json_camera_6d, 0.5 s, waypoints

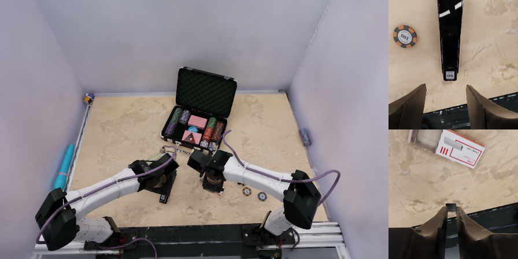R 71 237 917, 7 35 93, 97 21 -15, 11. L -130 238 925, 10 24 97, 97 22 -15, 48. Camera 1000, 1 -55 -83
{"right": {"position": [0.071, 0.237, 0.917], "rotation": [0.252, -0.911, 0.327, 0.965, 0.213, -0.149], "gripper": 0.011}, "left": {"position": [-0.130, 0.238, 0.925], "rotation": [0.244, -0.946, 0.211, 0.965, 0.216, -0.149], "gripper": 0.048}}

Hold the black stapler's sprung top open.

{"right": {"position": [0.071, 0.237, 0.917], "rotation": [0.252, -0.912, 0.323, 0.965, 0.214, -0.149], "gripper": 0.004}, "left": {"position": [-0.136, 0.243, 0.926], "rotation": [0.252, -0.941, 0.226, 0.965, 0.227, -0.130], "gripper": 0.048}}
